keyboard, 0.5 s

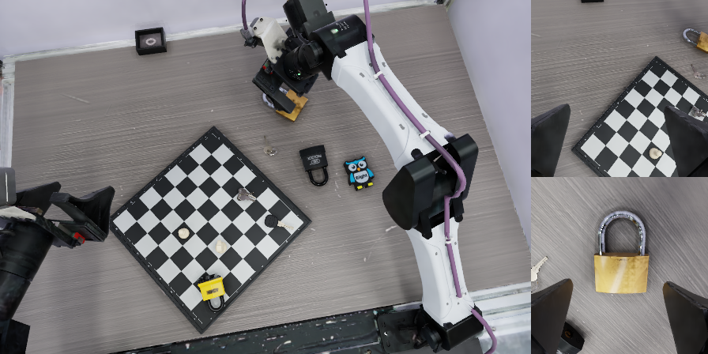R 48 675 383, -42 87 25, 51 -1 86, 86. L -281 509 120, 15 32 93, 98 -17 -10, 87. Camera 755, 0 96 27, 100 0 0

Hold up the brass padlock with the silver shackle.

R> f12 w1 k1
